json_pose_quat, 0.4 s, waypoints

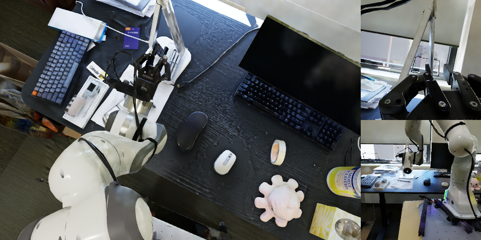R 668 298 258, 97 -2 24, -7 -98 18, 29. Camera 324 84 1044, 19 8 -98, 38 -93 -1
{"arm": {"position": [0.668, 0.298, 0.258], "rotation": [0.081, 0.614, 0.048, 0.784], "gripper": 0.029}}

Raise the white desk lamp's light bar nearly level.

{"arm": {"position": [0.768, 0.290, 0.258], "rotation": [0.082, 0.614, 0.048, 0.784], "gripper": 0.028}}
